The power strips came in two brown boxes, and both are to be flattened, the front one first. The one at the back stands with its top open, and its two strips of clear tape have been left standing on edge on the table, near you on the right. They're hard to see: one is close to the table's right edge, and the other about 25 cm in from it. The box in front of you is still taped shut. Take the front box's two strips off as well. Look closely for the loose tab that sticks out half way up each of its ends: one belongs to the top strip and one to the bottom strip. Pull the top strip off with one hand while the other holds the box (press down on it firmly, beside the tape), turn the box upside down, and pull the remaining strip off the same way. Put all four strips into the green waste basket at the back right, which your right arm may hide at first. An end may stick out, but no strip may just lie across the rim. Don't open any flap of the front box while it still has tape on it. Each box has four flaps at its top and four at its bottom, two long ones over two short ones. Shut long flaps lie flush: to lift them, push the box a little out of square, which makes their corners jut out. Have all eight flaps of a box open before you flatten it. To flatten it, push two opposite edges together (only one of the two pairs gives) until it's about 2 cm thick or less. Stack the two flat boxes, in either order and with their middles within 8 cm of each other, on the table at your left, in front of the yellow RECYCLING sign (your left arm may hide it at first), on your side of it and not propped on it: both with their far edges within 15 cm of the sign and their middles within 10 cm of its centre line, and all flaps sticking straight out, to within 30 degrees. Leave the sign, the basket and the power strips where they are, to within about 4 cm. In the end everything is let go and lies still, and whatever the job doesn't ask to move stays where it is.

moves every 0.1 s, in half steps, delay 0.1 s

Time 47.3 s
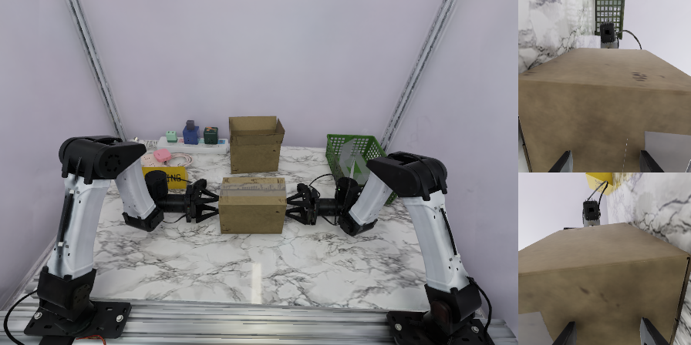C540 R525647381400505504505599490048 L478644379600506507506400507048

R510476482519488506500 L478504491506502500500
R516476482519488506500 L473504492
R520476483519490506500 L470504489
R527476484519490506500 L467504489
R532478485519492506500 L461504490
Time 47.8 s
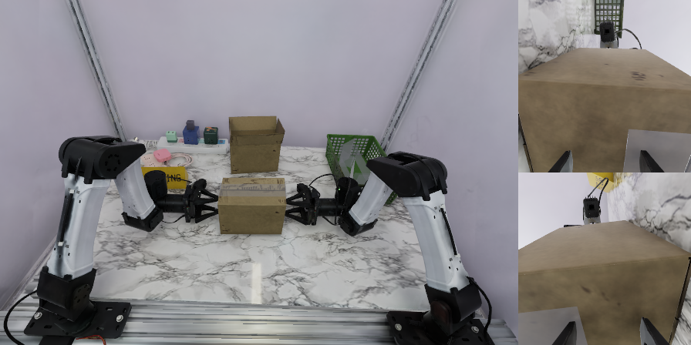C540 R525647380400505502504599490048 L477644379600506506505400507048

R535480485517492505500 L461506490
R530482487517492505500 L465506488
R523482486516492503500 L472506486
R517480483516492503500 L476504484
R516480485514494505500 L478504486
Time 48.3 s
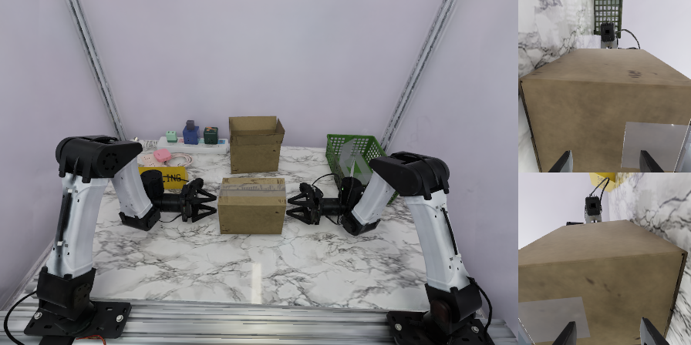C540 R528646381400504502504600492048 L475644379600505505505400506048

R515480484514494505500 L478504489
R515480484514492505500 L481502491
R512482487513494503500 L490498496
R508482491510496504500 L496496496
R507484498509498502500 L500494497
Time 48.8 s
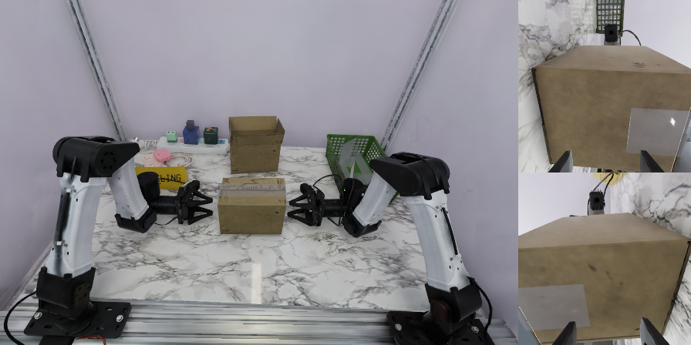C540 R529646378400503499503600495048 L472646378600506505506400505048

R501486501506500502500 L500494500
R500490503 L501494501
R497496503 L500494503
L500494503
R499502504 L500494503
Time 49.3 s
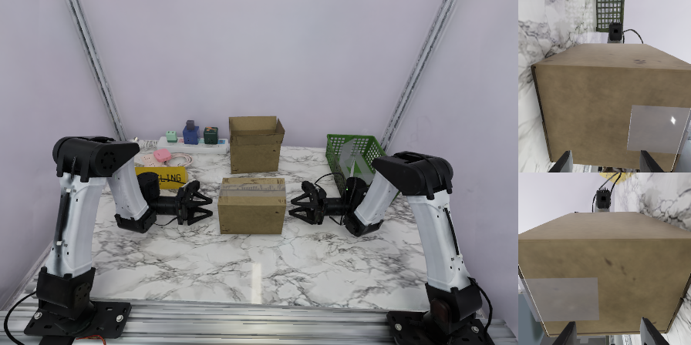C540 R530644378400502498502600499048 L472646377600506505506400505048

R500502503 L500496503
R500502503
hold
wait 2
R509510505526508480500 L500504503496496504500
R517518507551518460500 L498508506492490509500
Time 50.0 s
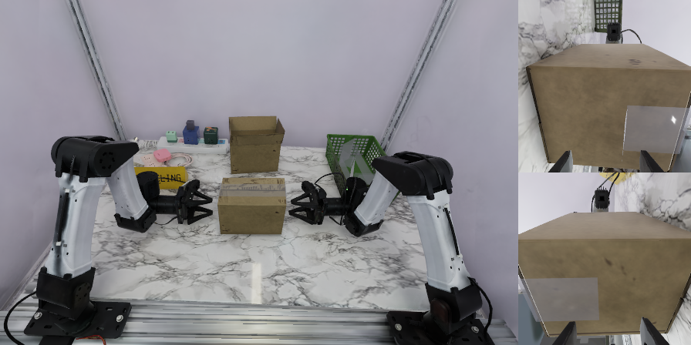C540 R530644378400502498502600500048 L472645378600506505506400505048

R529490504582522444490 L498502506494488510500
R536468502604520434490 L498498506497486513500
R541464499614516419485 L499498507498488511495
R544470496619512405491 L499502507497488513495
R535474491618508391486 L499504504497488513494
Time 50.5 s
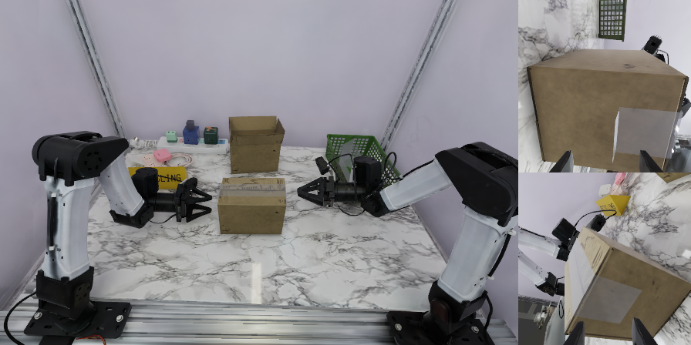C540 R535626381406524525534574557030 L471642379599511511510401507044

R529474491617506379491 L499506501497488513500
R501476493610498378487 L500504500497488513500
R478476491604492379492 L500502503497488513500
R445504486585484383491 L501496501501490511500
R427528486571482387495 L504490498503494508500
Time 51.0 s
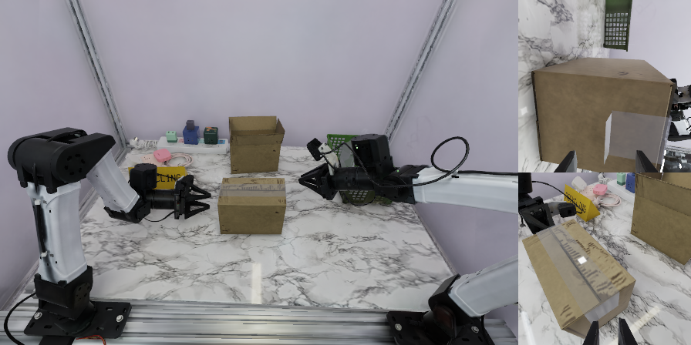C540 R530613376427548548551492586012 L470640380597517517516402509042

R413540490559482397495 L507496495503496505500
R407550493551484403500 L507504495
R416546492542488422500 L507512495
R422532495537490437500 L507512495
R446522500526494456496 L507510495
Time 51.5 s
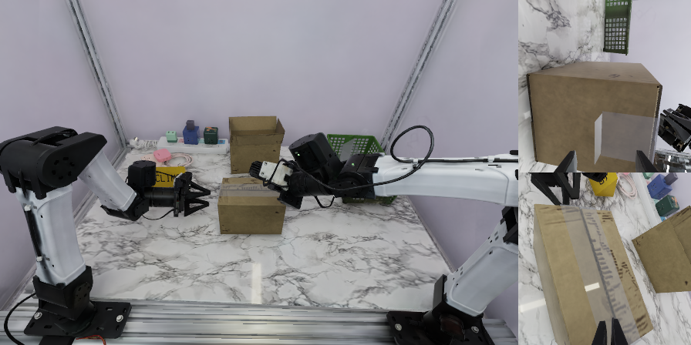C540 R509616370446563556522447582004 L470638380596518519517402508042

R463516505519496469500 L507510495
R483516507511500478500 L505508497
R492518506508502485500 L503506497
R492518503505502488500 L500506500
R489518504502500491500 L500506500
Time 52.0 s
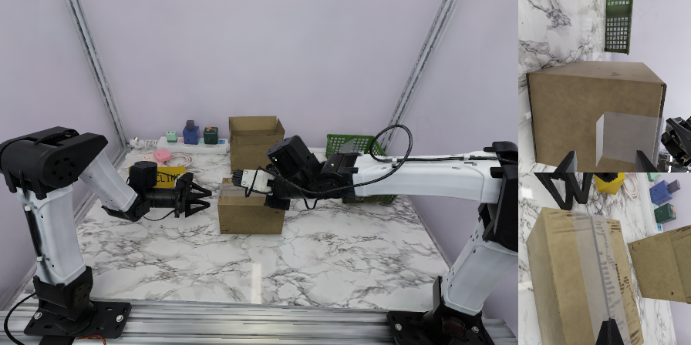C540 R506616371451564560515439578000 L471639380596519519518402507042

R489518504501500493500
R489518504501500493500
R490516502501500493500
R494510500
hold
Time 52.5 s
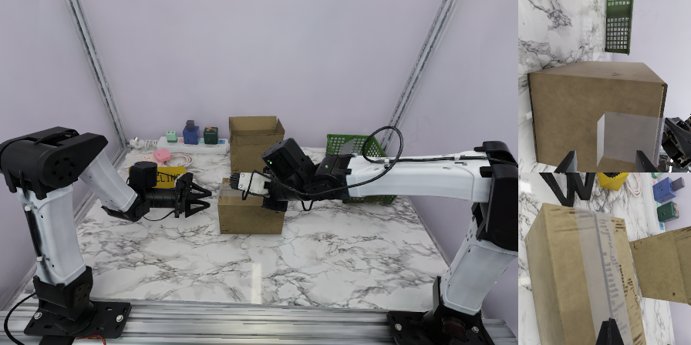C540 R505619371454566560512438577000 L471639380596519520518402507042

R500494500
R500496500
hold
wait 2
R494522500502500504500 L521496503505500491490
R490546502502500507500 L541494505509498481490
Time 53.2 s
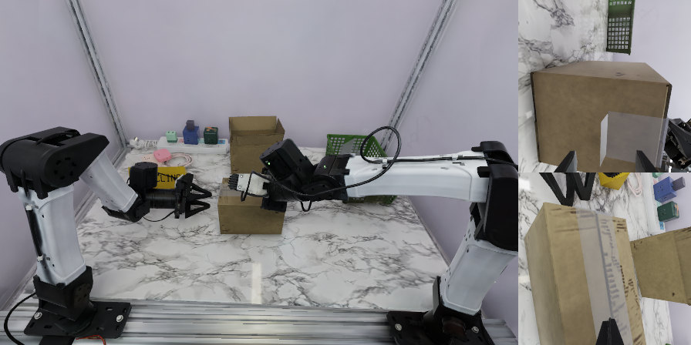C540 R505619371454565560512437577000 L471640380596519519518402508040

R492556501502500507500 L547502501506500481493
R497564500 L540500500505498486500
R500558500499500501500 L519480509508496488500
R501548499499500501500 L509472514509494492500
R501536499 L502476513507496493468
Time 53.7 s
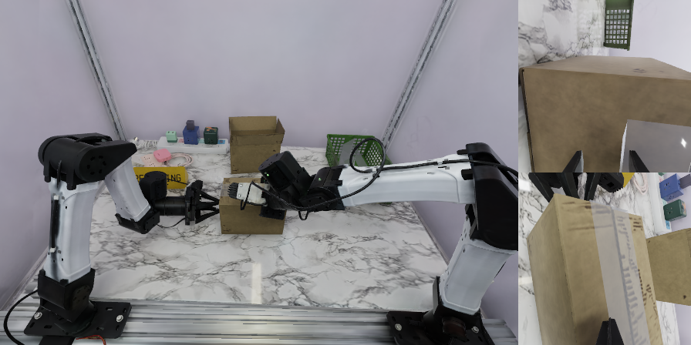C540 R504626371453564561513437577000 L478643378598513518512401507032

R501530499 L501482511504496496468
R501524499 L501484508504498496483
R503526497 L499504507493496502500
R504526496 L499504507493498502500
R504526496 L499504504493498502500
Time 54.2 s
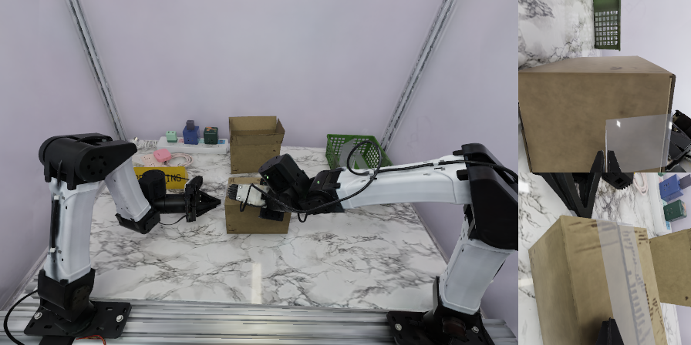C540 R504627371452563561514437576000 L478640378598510518509400502001

R505524497 L481526494484500518499
R507524495496500496500 L465546482477500533499
R508524494495500493500 L456538480477500541499
R509524492494500492500 L452534479479498542499
R511524494494500492500 L455526482479498542499
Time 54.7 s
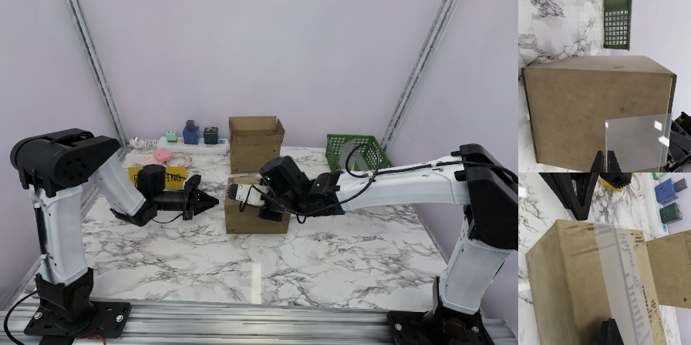C540 R503627371451561562515436575000 L476640378596522518522403505001

R512524495494500492500 L461518484480498541499
R514524496494500492500 L469502486482498538499
R514522496494500492500 L474488490487496536499
R514522496494500492500 L489460498493496529499
R512522495494502492500 L503432505500498521499
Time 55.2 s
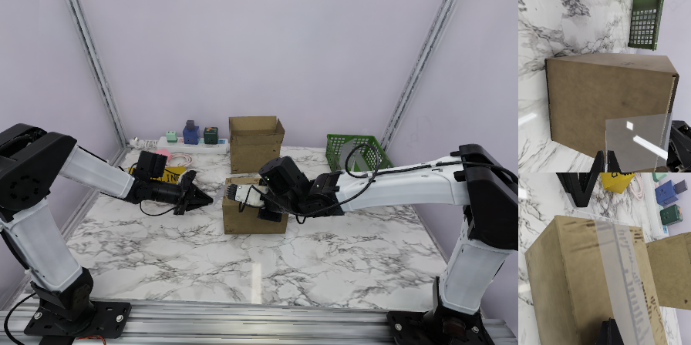C540 R502627371450561562515436575000 L472637376589543516541410511001

R510520495495500493500 L519420509502498513499
R510518495495500493500 L528412514507498507499
R511518496497500492500 L533410514511500502499
R510518495497500492500 L533408514513500498499
R508516494497500492500 L536404513514500496499
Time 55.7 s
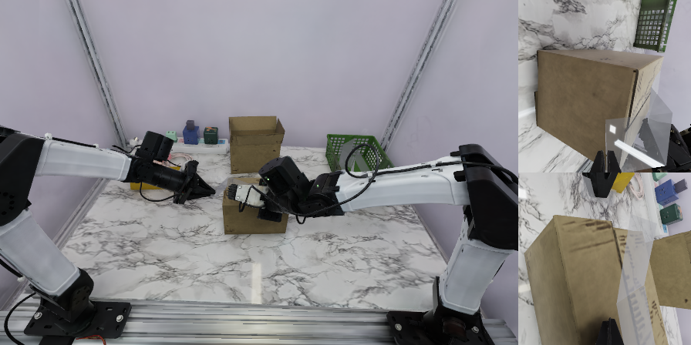C540 R502627371451561562516436575000 L475628377585550515548414516001

R510516495497500492500 L539398513515500495499
R510516495497500492500 L542394513515500495499
R508516497497500492500 L543392512515502492499
R510516495497500492500 L545392510515502492499
R510516495497500492500 L543392509516502490499
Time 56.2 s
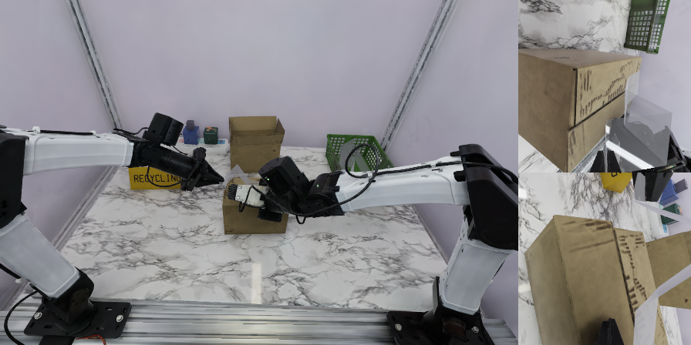C540 R502627371451561562516436575000 L482616378584553516550415517001

R508516497497500492500 L544390507516504490499
R508516497497500492500 L546390506515504489499
R508516497497500492500 L547388504515504489499
R510516495497500492500 L550388504513506488499
R510516495497500492500 L551396505511506488499
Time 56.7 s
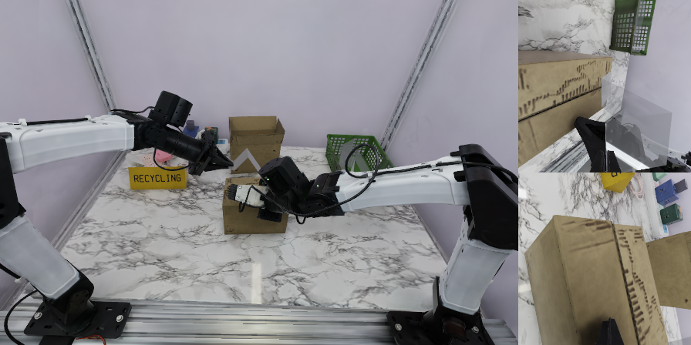C540 R502627371451561562516436575000 L489601378584552518550414513001

R510516495497500492500 L549412508508504491499
R508516497497500492500 L552418511509504492499
R510516495497500492500 L559418509514504491499
R508516497497500492500 L544432507514504491499
R508516497495500493500 L527450508511504491499
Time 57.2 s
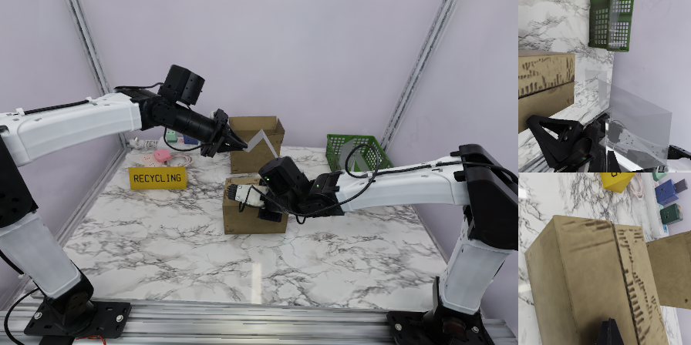C540 R502627371451561562516436575000 L498589379585550517549413510001

R508516497495500493500 L512468511509502492499
R510516495497500492500 L509474511509502492499
R508516494497500492500 L509472511511502491499
R508516494497500492500 L509468511511502491499
R508516497497500492500 L509468511511502491499
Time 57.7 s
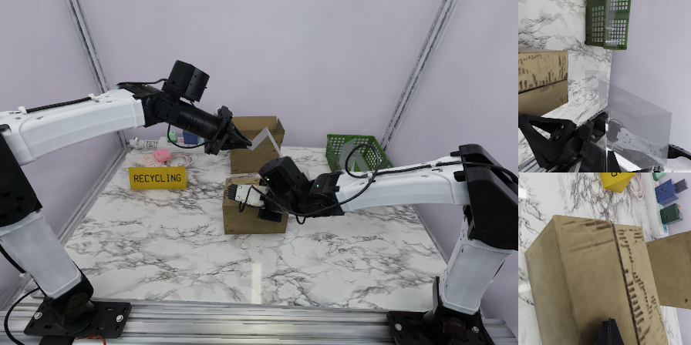C540 R503627371451561562516436575000 L499588378585550516549414510001

R508516497497500492500 L510470509511502491499
R508516497497500492500 L507480507508502494499
R510516495497500492500 L506490502504502496499
R508516497497500492500 L503496500
R508516497497500492500
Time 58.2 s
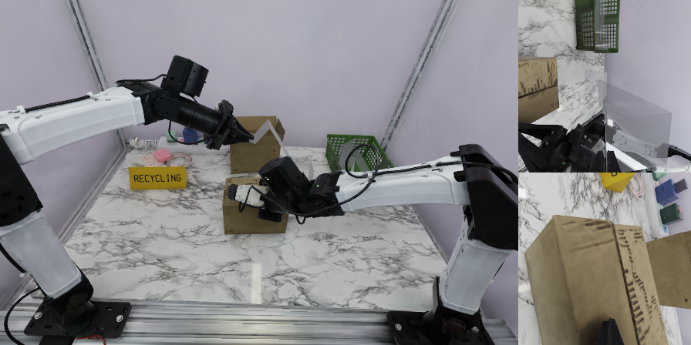C540 R503627371451561562516436575000 L500584380587546519546411506001

R508516497495500493500
R508516497497500492500 L500502497
R510516495497500492500
R508516494497500492500
R510516495497500492500
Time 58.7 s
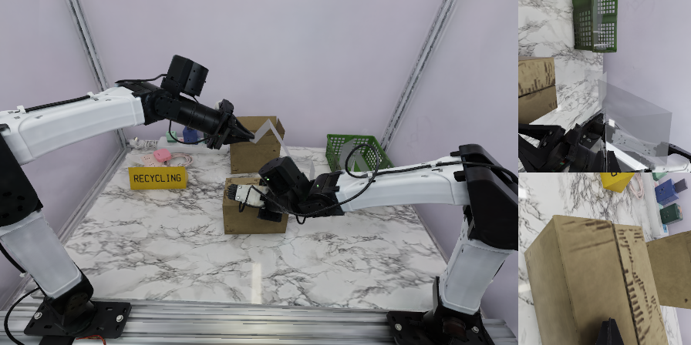C540 R503627371451561562516436575000 L501584379587546518545411506001

R508516497497500492500
R508516497495500493500
R508516497495500493500
R505462507506514511514
R503406518515530529507
R507380501524538548520 L499504499487494499499
R510362480532542566511 L499504499474486496499
R530336476545546582527 L499504499467484495499
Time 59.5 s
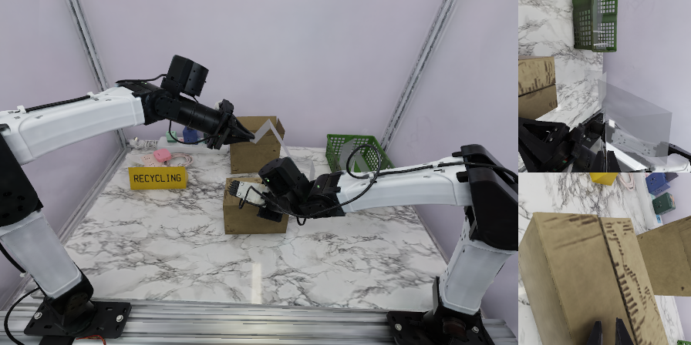C540 R506625371456557569529436571020 L501584379587546518545411509001

R541316483551550596517 L499504499466482494499
R555300504555552604528 L499502499466482494499
R566286516555556610517 L500504500466482494499
R558282516552550610523 L500504500470484495499
R552288511549542605512 L500504500474488496499
